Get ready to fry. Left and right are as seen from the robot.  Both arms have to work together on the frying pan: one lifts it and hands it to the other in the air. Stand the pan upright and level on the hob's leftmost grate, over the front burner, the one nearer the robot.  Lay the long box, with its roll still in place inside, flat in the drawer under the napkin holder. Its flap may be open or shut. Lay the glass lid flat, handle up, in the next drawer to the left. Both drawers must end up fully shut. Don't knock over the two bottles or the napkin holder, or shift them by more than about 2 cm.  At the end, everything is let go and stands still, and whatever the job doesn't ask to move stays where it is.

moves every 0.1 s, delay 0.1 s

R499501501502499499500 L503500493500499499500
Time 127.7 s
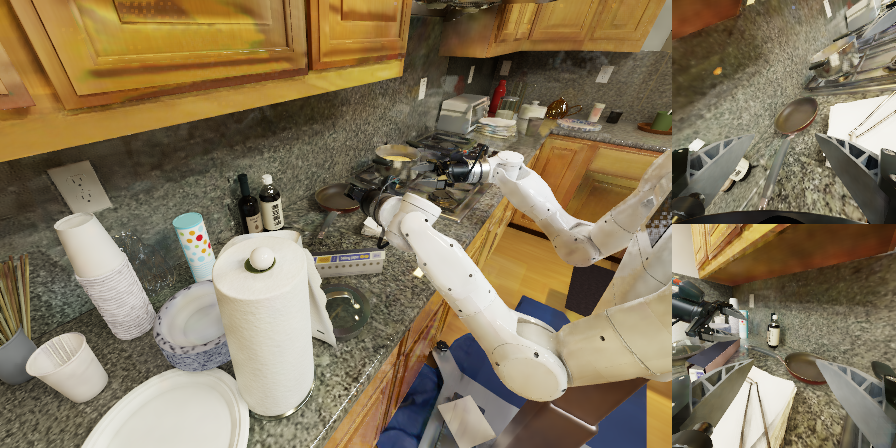C535 R565601468400506498498491600079e684632414 L519602436475530592584554505078e587621320

R498502502504499498500 L506500486500498498500
R494503504508497495495 L511502469500497496500
R492505505512495492495 L516503456500495494500
R490505508515494490492 L519504444500493492500
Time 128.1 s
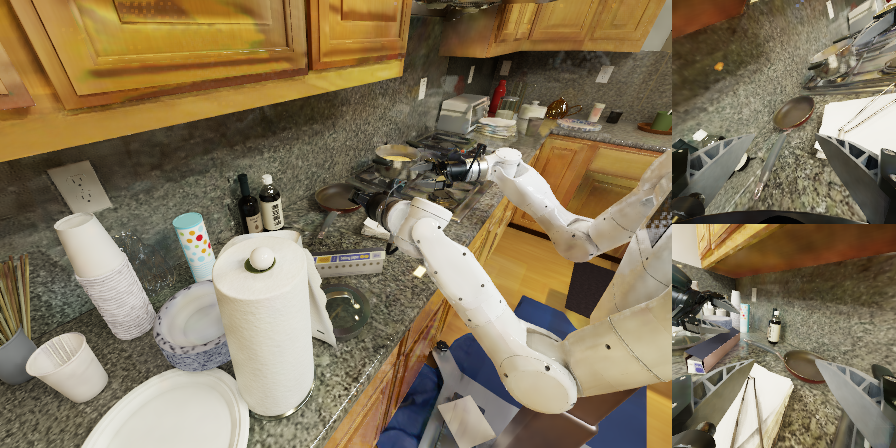C535 R563603470401512496494482598076e684629419 L522602427473531591587549509078e590624315

R488506508516494490494 L523504439500493492500
R488506509517494490492 L522505436499493492500
R488507508517493489494 L523506436499493491500
R488507509517493489492 L517506435500492492500
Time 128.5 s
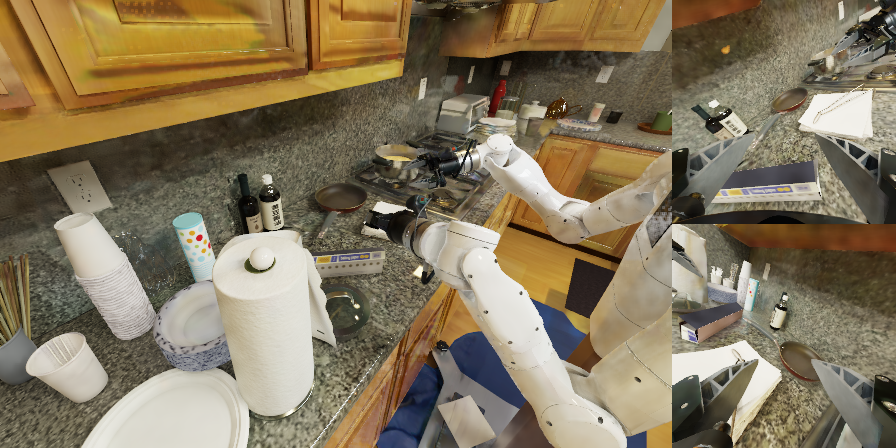C535 R559605473404528492482462591066e683621432 L531603403469535588591538518078e600630301

R488506509517493489494 L512508434500492493500
R488507509517494489492 L505511432501492492500
R488506509517494489494 L499512431501492493500
R489507508517493489492 L494513431502491493500
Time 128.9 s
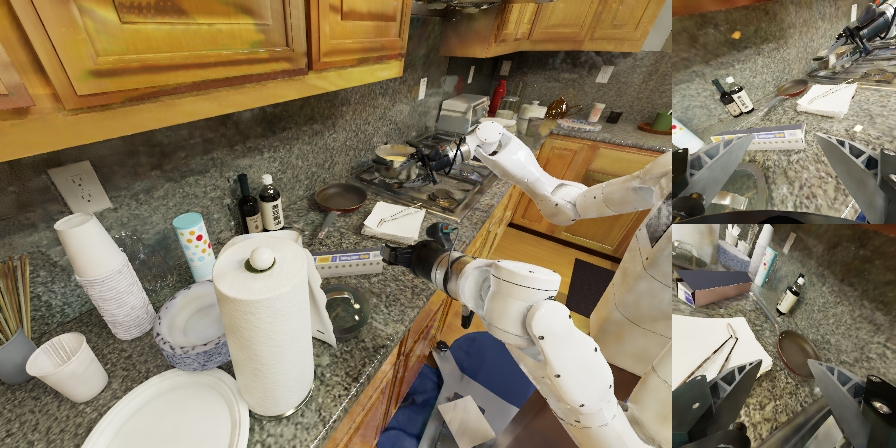C535 R555608477410542492468447578058e679612441 L535605380465537586592528526078e611633289

R489506509517493489494 L493513431502491493500
R489506509517494489492 L493514431502491492500e529492468
R488506509517494489494 L492514430503491492500e527489464
R488506509517494489492 L492517428501491493500
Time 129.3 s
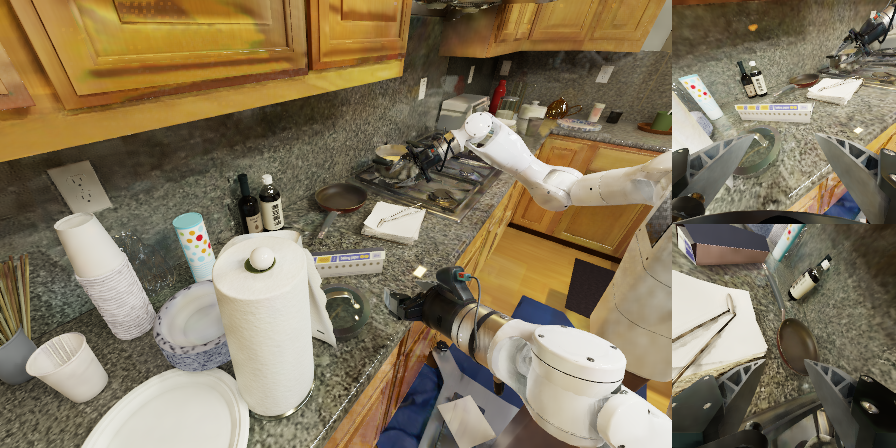C535 R550612481420559498450435557047e672601447 L533610350458537583591517538078e624632279

R488506509516493489495e483474509 L493516429501491492500
R489506508516493489492e484474507 L493514431502492492500
R490507511517494489494 L492513432502492493500e516483471
R490506508516494490493 L487520438502492494500e514481470
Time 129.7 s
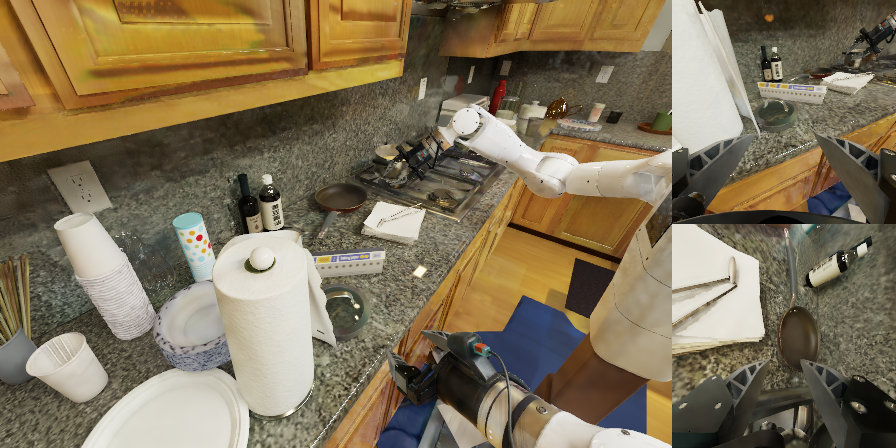C535 R547614485428570505437432539039e666593450 L531615325454539580588507547078e630628271

R490505507514495491500 L485530443500493494500
R493503505509497494500 L479540455500495496500
R496502502506498496500 L473545464500496498500
R499502502503499498500 L469551471500497497500e488489485
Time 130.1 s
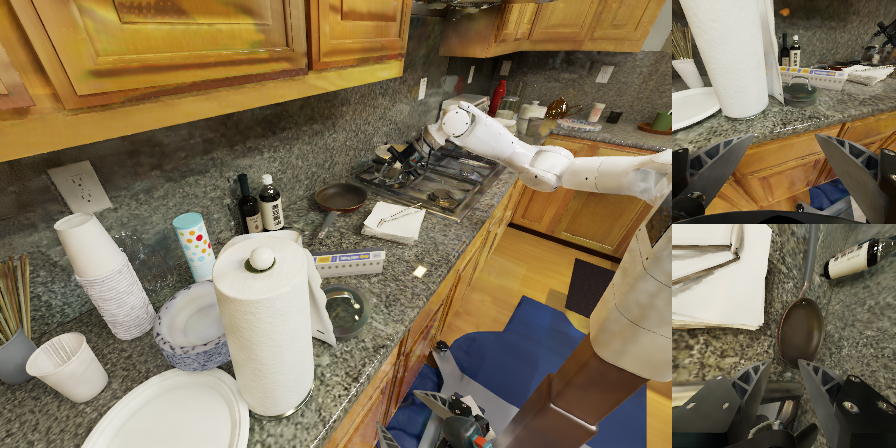C535 R543616488437576515427435520033e659587449 L523628301449541575583501556078e632623263

Re502493503 L468552473500497498500e483487483
Re503493504 L470556473498497497500
L469555473499497497500
L470547477
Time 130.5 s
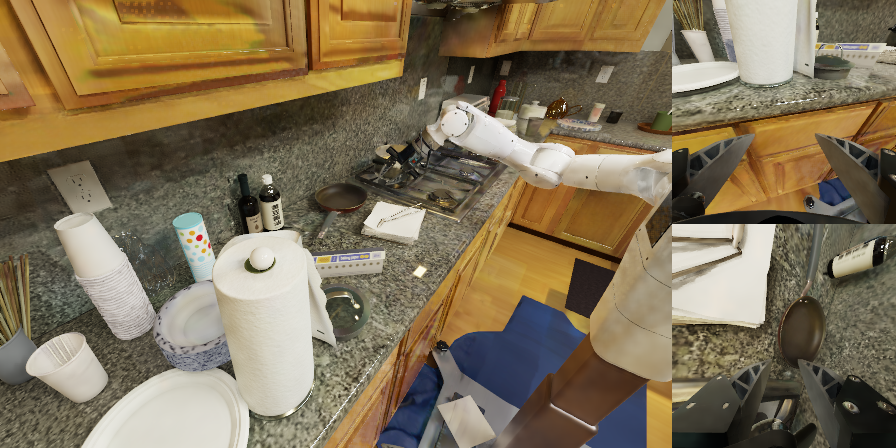C535 R543617488438577516426436519033e659585450 L510649289446543573581501559078e625620259

L472542479500498499500
L480529486
L487518492e483492497
L493507497e493494495
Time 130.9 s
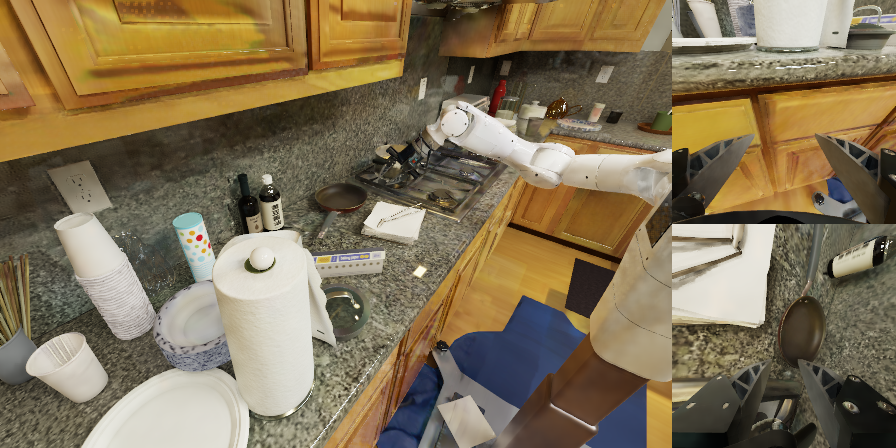C535 R543617488438577516426436519033e659585450 L501664282445543571579500561078e613618259

L498503498
hold
hold
hold
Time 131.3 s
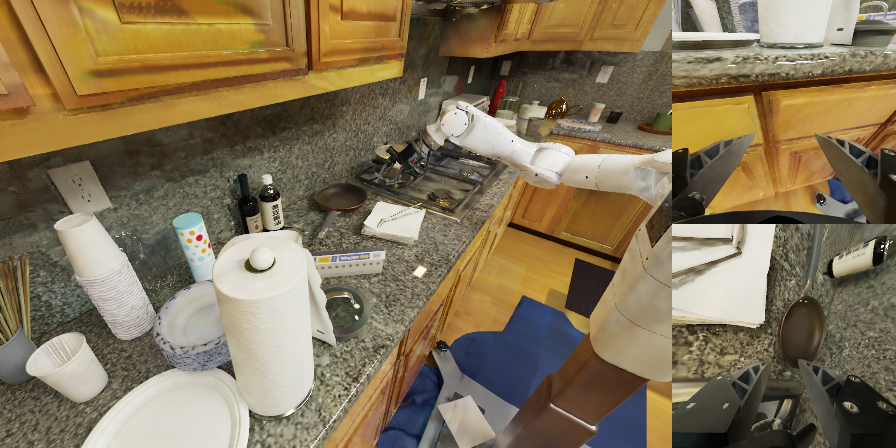C535 R543617488438577516426436519033e659585450 L499666281445544571579500561078e611616258

hold
R498503501 L496501506
R496506501 L493502510
R492514501501499499500 L486502518
R489519503502499499500 L481503524
R488524504503500499500 L480502526
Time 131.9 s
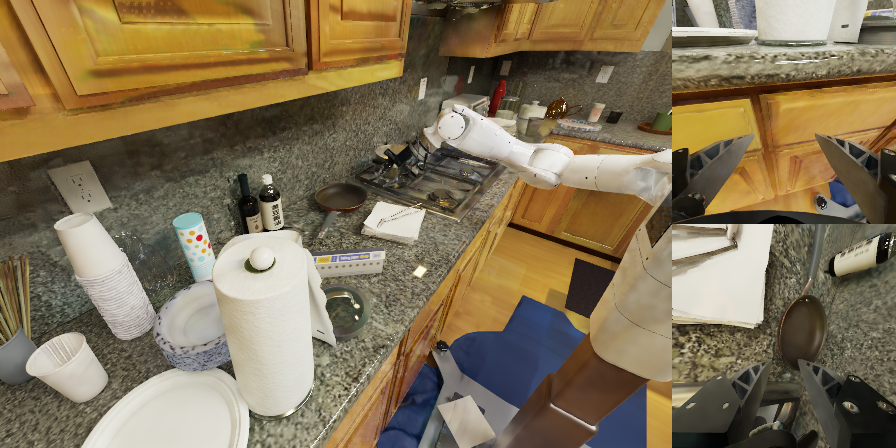C535 R540620489437576516426435518033e657585449 L496667286445544571579500561078e608617260

R488525504 L481501524
R488527502502499498500 L484500518
R489526504 L486499514
R489521503 L488499510
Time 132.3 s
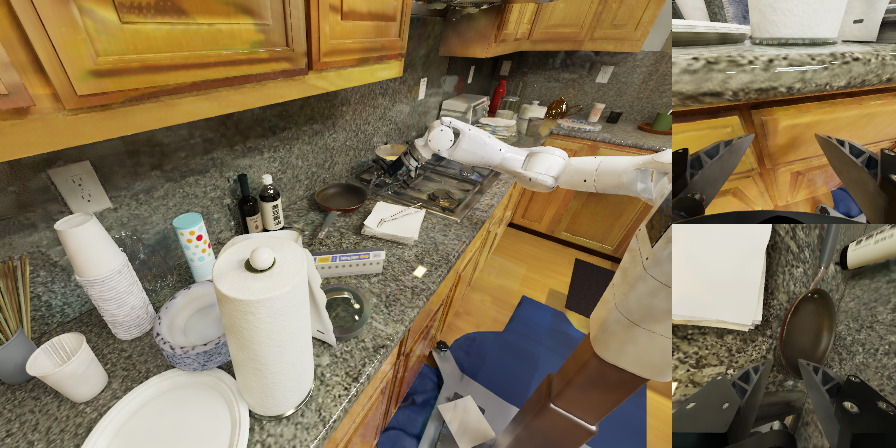C535 R535628491438576518425435516033e654586446 L490668294445544571579500561078e603617263

R491518504 L490499508
R492515503 L498499508
R493514503 L504499510
R493512502 L508501511
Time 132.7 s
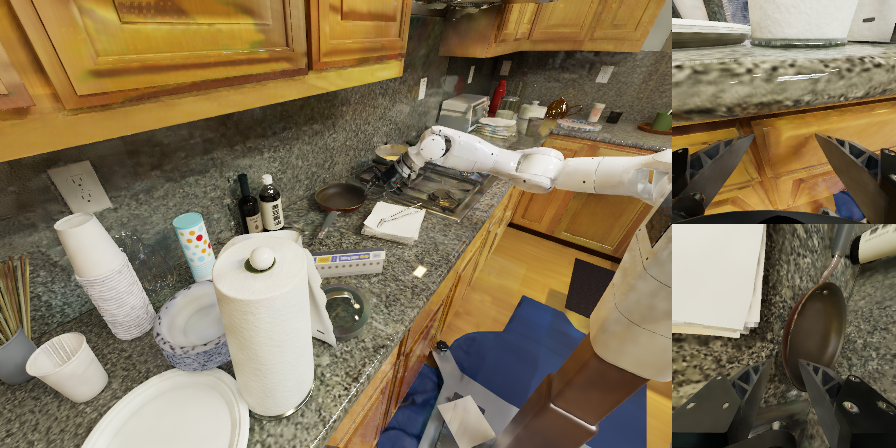C535 R531636492438576519425436515033e648586443 L486667297444544570579500562078e601617265

R494512502 L511500513
R496509501 L510500513
R498506501 L509500513502503499500
R499502500 L509500513502503499500
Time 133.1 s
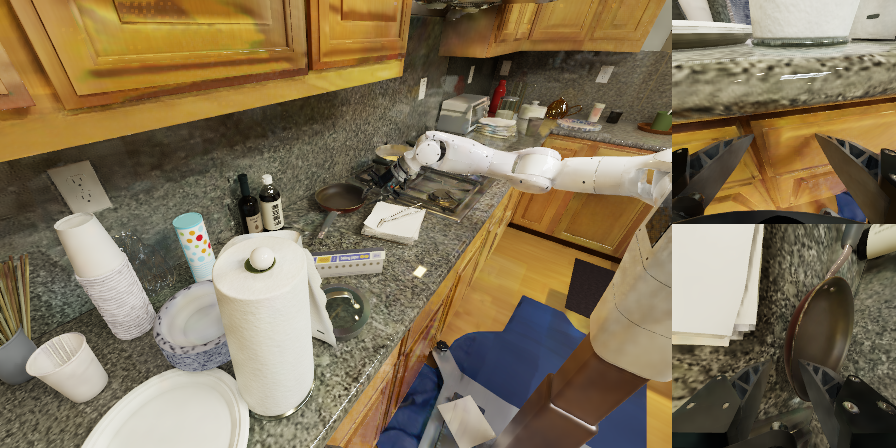C535 R529640493438577519425436516033e645585441 L486668296442545568577502564079e604619265

L509500513502503499500
L509500513502503500500
L508500513502504500500
L508500513502504499500
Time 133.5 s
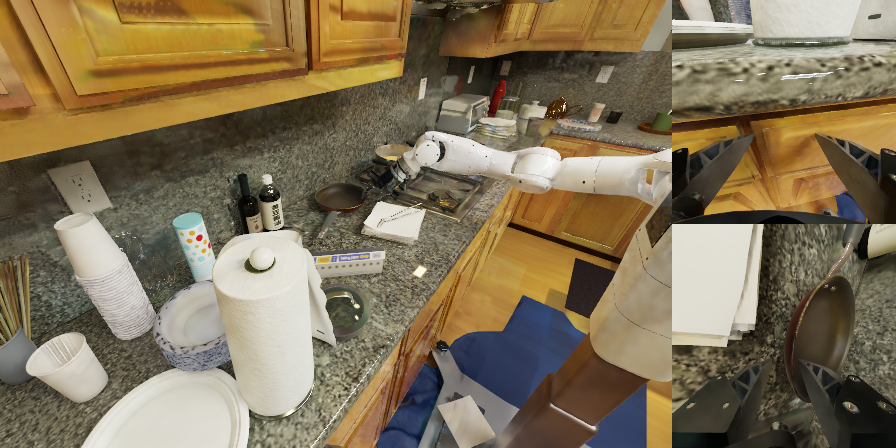C535 R529641493438577519425436516033e644584441 L486668296442545568576502565079e605619265

L509500513502504499500
L509500513502504499500
L508500513501504499500
R500501500501500500468 L508500513501504499500
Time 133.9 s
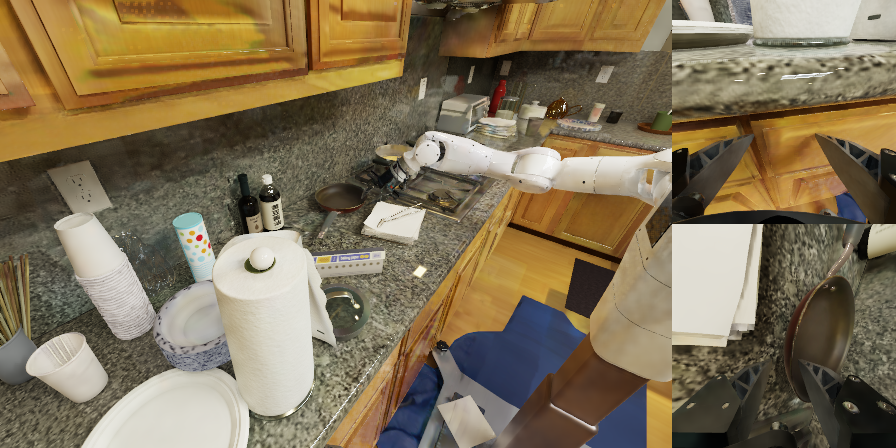C535 R528640493438577519425436515033e644585441 L486667296442545568576501565079e604619265

R500501500501500500468 L508500513502504499500
R500501500500500500483 L508500513502504500500
R501502501500500500493 L509500513502504500500
R501502501500500500493 L509500513502504499500
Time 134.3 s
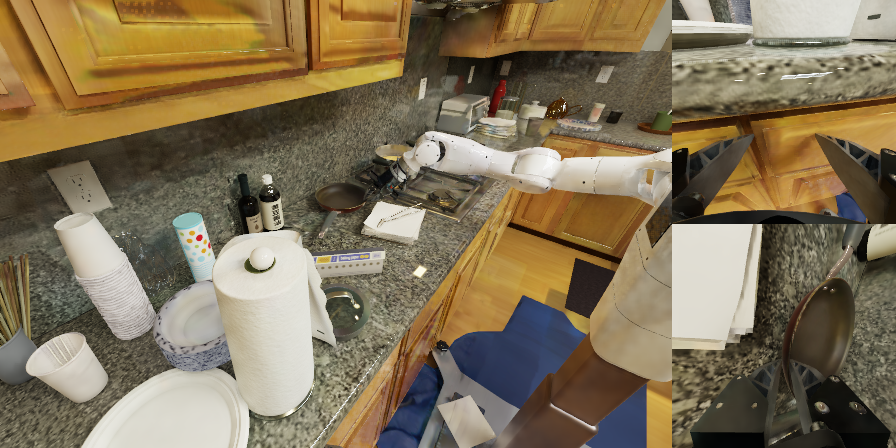C535 R528640493438576519425436514008e644585441 L486668296442545568576502564079e605619265

R501502501500500500493 L508500514502504499500
R501499500 L511500511502504499500
R502496500 L513500509502504499500
R502488498500500498493 L521500503501504499500
R501481497 L527500497501504499500
R499472496500500500493 L535500490502504499500
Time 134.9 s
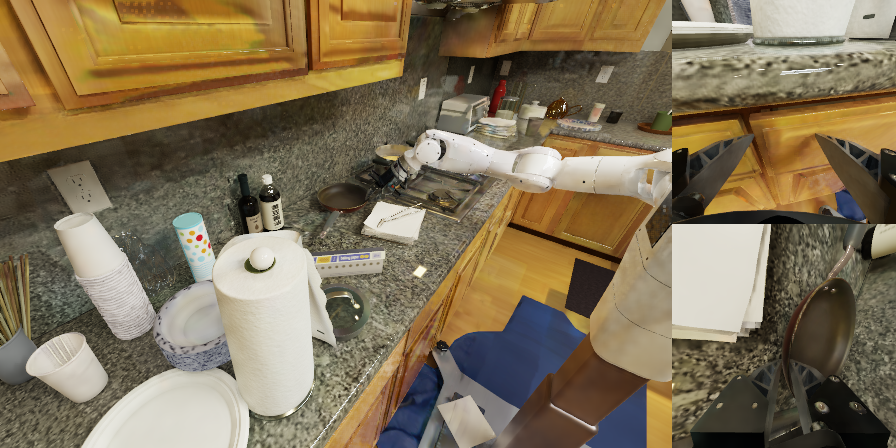C535 R530640493441578519423438515008e645584441 L489668294442545568577502564079e607619264

R497466496500500500493 L539500486501504498500
R500464495 L542500483501505498500
R503465494500499501493 L544501482500505498500
R510470492 L544501481500504498500
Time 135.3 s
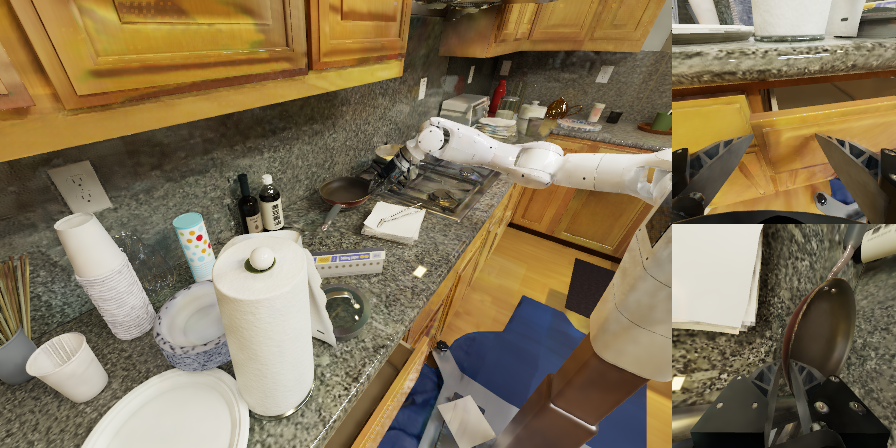C535 R533631491444580519421441516008e646582443 L501667284443546568577502563079e616618259

R515473491 L544501481500504498500
R519476488 L545501480501504498500
R522479486 L545501480501505498500
R522478486500498502493 L544501480500505497500e523485485
